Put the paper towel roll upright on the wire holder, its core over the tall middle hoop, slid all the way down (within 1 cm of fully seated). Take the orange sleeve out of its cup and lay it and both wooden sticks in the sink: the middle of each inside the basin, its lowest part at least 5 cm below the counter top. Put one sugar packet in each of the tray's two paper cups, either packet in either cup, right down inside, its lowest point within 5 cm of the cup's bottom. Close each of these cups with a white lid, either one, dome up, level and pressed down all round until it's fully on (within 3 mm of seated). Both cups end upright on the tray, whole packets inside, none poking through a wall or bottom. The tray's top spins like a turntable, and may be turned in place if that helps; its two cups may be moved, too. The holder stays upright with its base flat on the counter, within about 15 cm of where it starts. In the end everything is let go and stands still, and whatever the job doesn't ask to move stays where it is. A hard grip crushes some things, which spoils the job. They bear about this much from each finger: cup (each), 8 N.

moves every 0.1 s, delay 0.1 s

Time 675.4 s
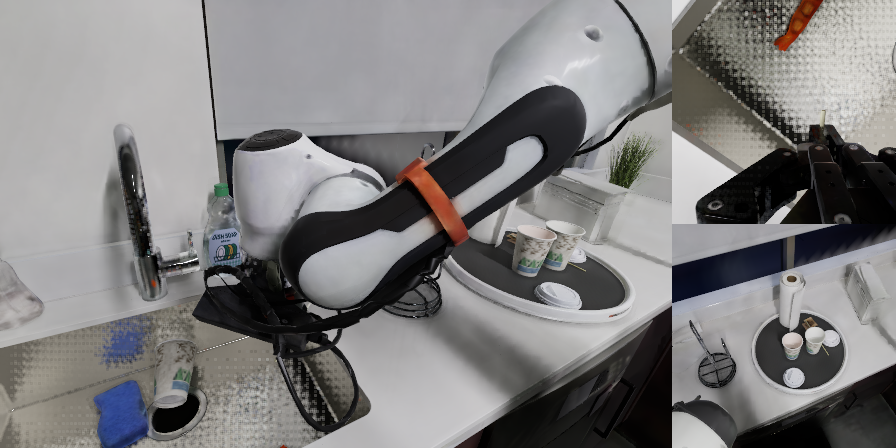C523 R480605356498599516404494526003e587491314

R467534507498487500497
R468538507498487500497
R474546506498490500497
R480552505498493500497
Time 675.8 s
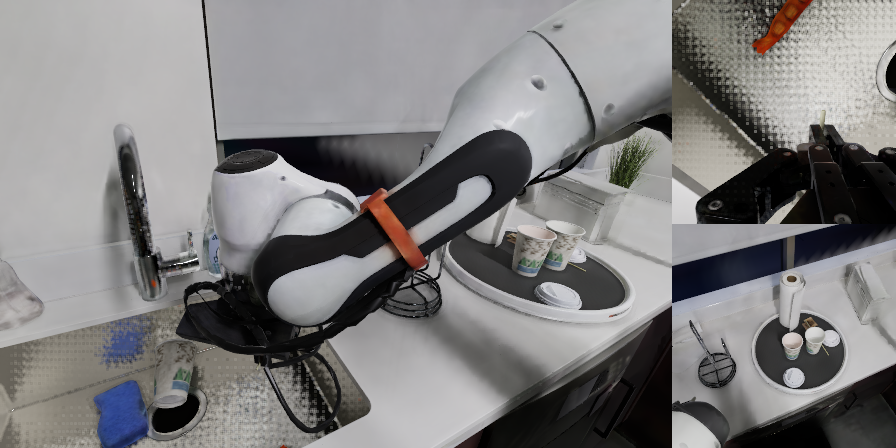C523 R473613357496599516402494517003e581501316

R485556505498496500497
R488545505499497501497
R489545505499497501497
R491545504499497501497
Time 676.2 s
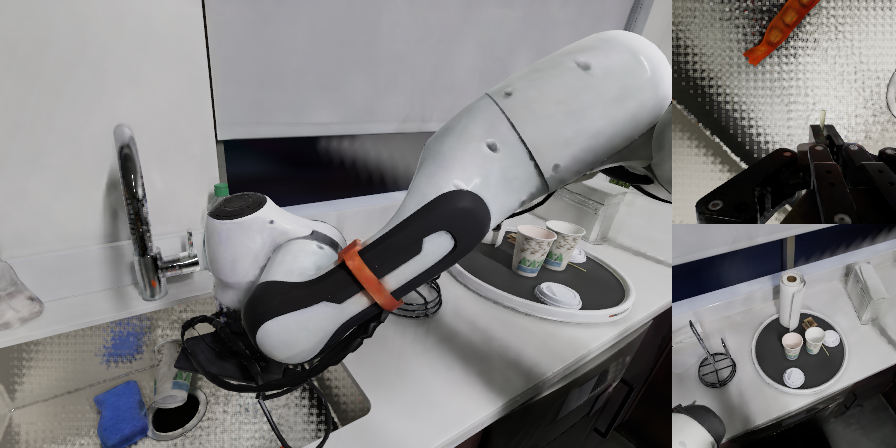C523 R472627358498599515401495516003e577511317

R491548504499497502497
R492542504499497502497
R492540504500497502497
R492536504500497502497
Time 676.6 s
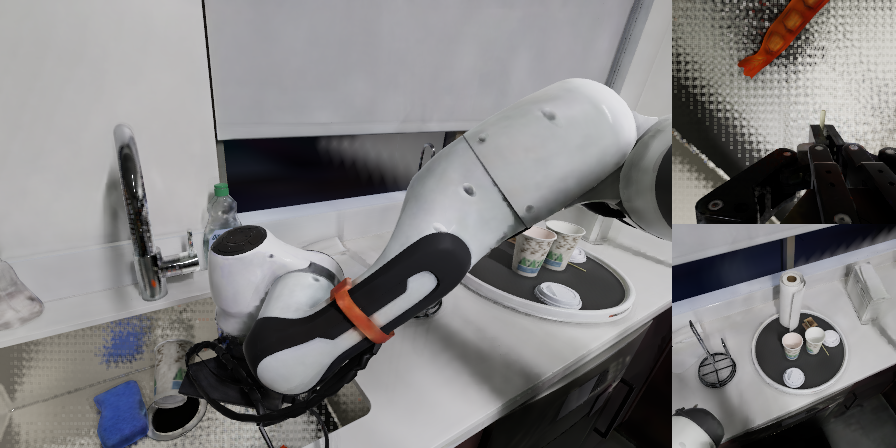C523 R472638358498599514401495515003e574518318

R492532503500497502497
R493528503499497502497
R493524503
R494521504
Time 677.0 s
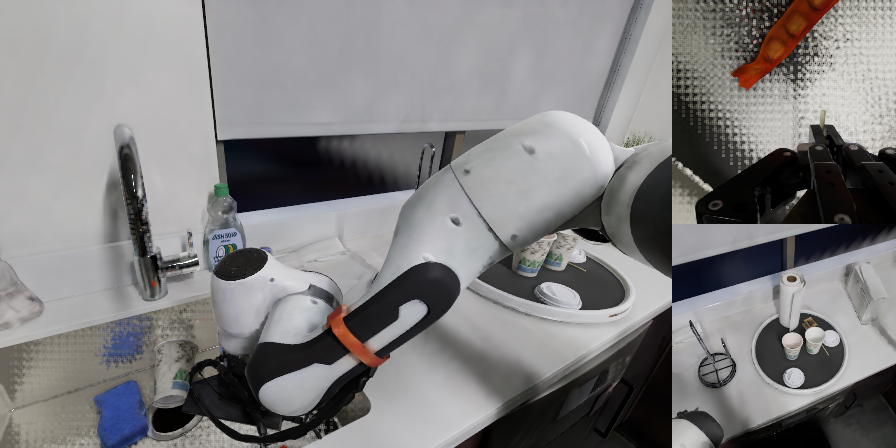C523 R471645357497599514401495515003e573523318

R494519504
R494518503
R494518503
R494519502
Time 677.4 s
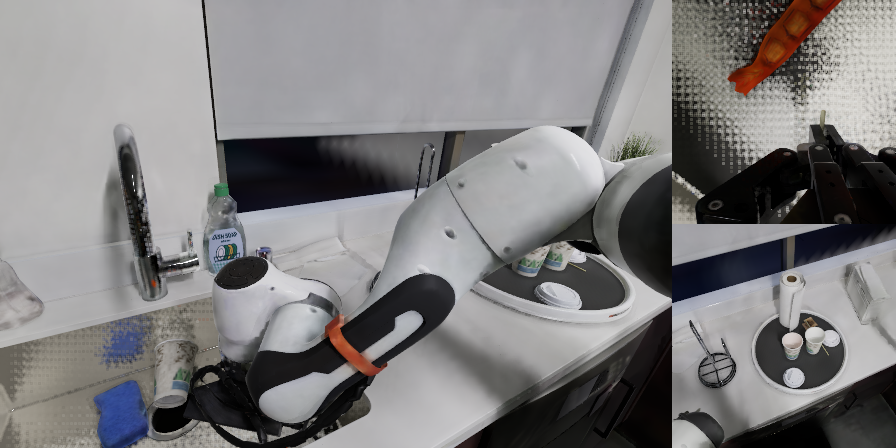C523 R471648358497599514401495515003e572526318

R495517502
R495514503
R495511503
R495509503
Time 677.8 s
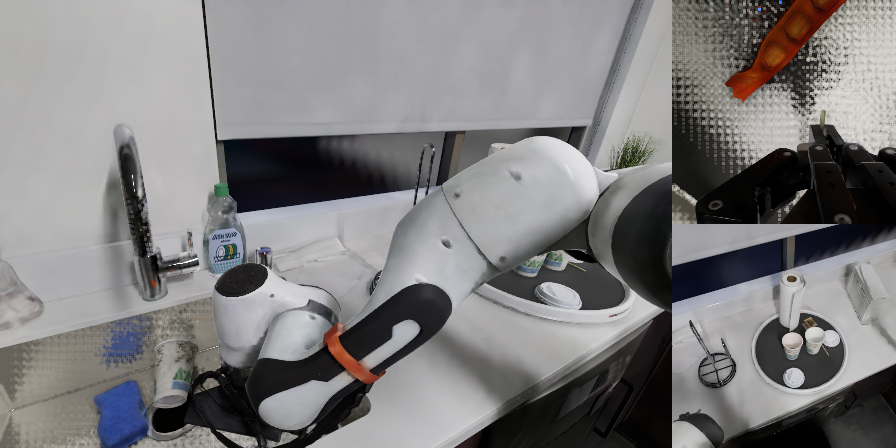C523 R471650358497599514401495515003e572528318

R495508502
R496508502
R497508502
R498507501
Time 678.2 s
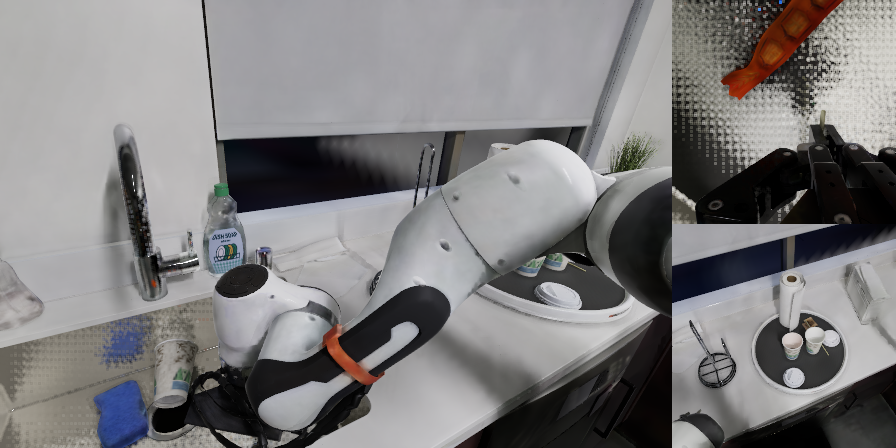C523 R470652358496599514401494513003e572529318

R498504500
hold
R499498499
R500497498
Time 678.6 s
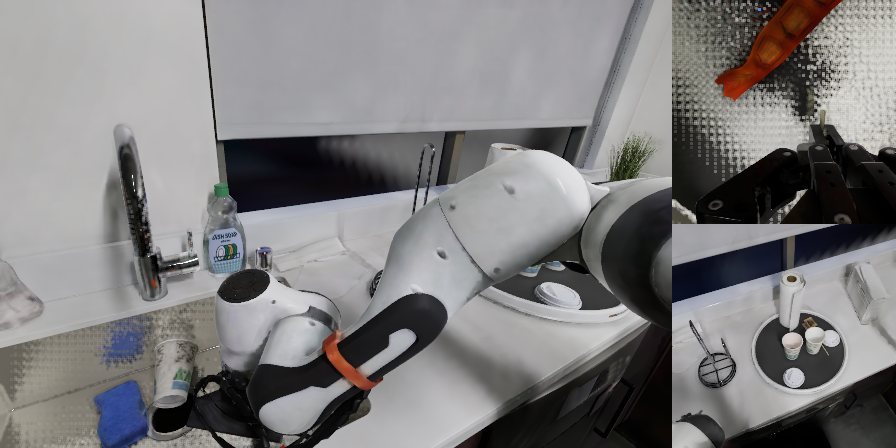C523 R470653359495599515401494512003e572531318

R501498497
R501499497
R501499497
R501499498
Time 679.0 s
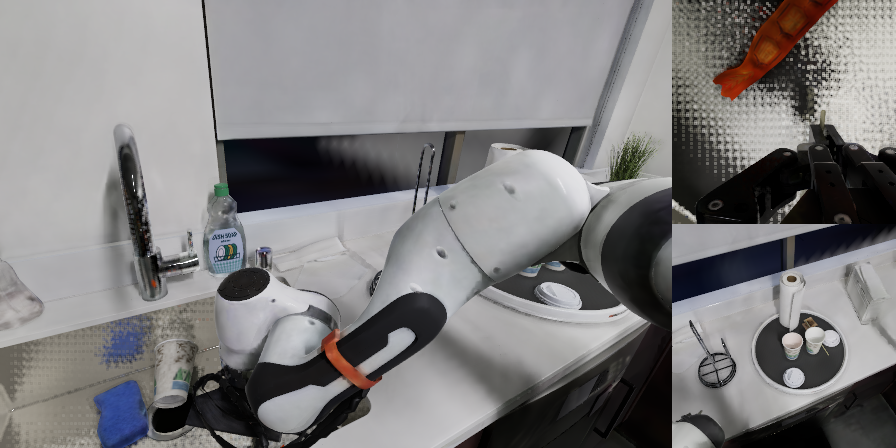C523 R469653359495599514401493512003e572531318

R502499499
R502499499
R502499499
R502499499500500499523
R502499499500500499523
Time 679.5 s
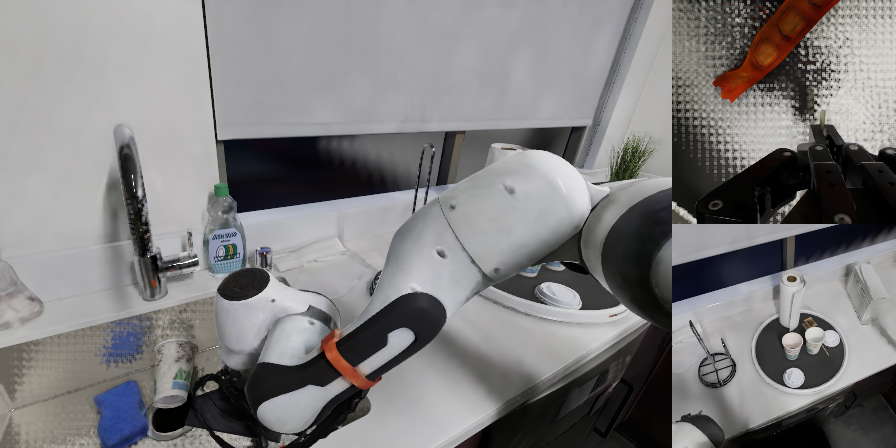C523 R469653359495599514401493513003e571531318

R502499499500500499523
R502499500500500499512
R502499500
R502499500
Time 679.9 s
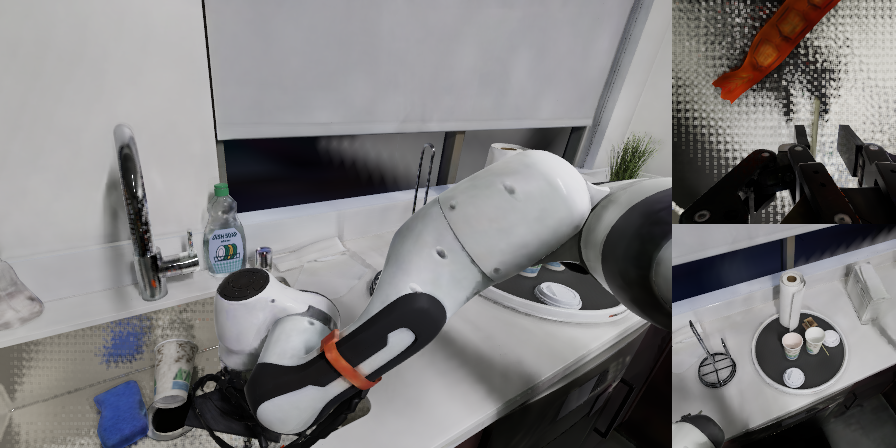C523 R469653358495599514401493512026e571531318

R502499500
R501498500
R501498500
hold
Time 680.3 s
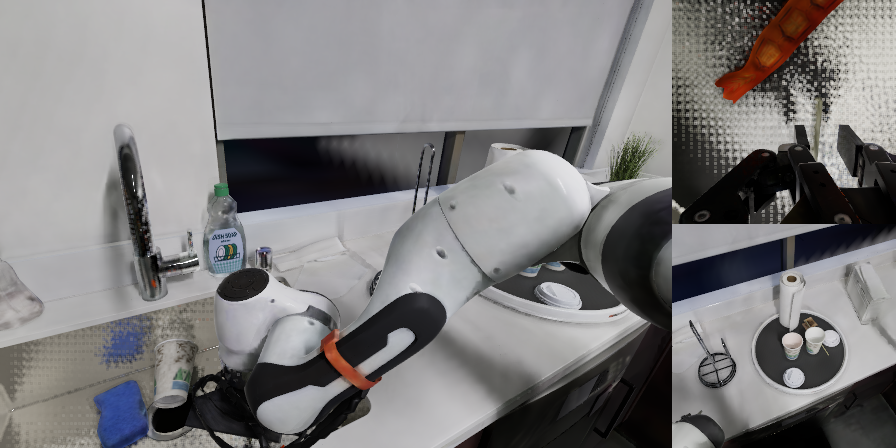C523 R470653358496599514401494513026e571531318

hold
hold
hold
hold
